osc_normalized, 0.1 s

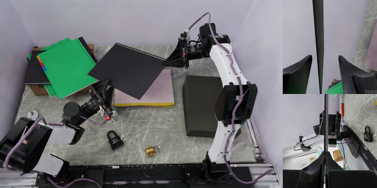R 377 -120 295, 8 95 -29, -7 -29 -96, 2. L 320 106 222, 61 -77 17, -10 -29 -95, 48. Camera -186 5 971, 52 -3 -85, -2 -100 2

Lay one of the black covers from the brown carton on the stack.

[0.000, 0.000, 0.000, 0.000, 0.000, 0.000, 1.00, 0.002, -0.003, 0.001, 0.000, -0.004, 0.001, 0.89]
